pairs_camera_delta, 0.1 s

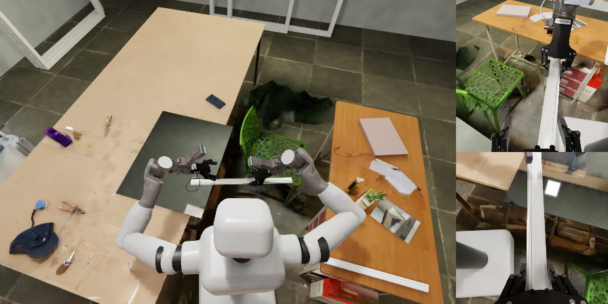R 111 139 1189, -64 43 64, -2 -84 54, 31. L -55 86 1148, 84 11 53, 24 80 -55, 70. Camera 1288, -1 -54 -84

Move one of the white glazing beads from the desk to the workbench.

R: position x=+0 y=+0 z=+0 rotation rx=+0.1 ry=+0.0 rz=+0.0 grip=-31 | L: position x=+27 y=+13 z=+0 rotation rx=+0.5 ry=-0.1 rz=+7.2
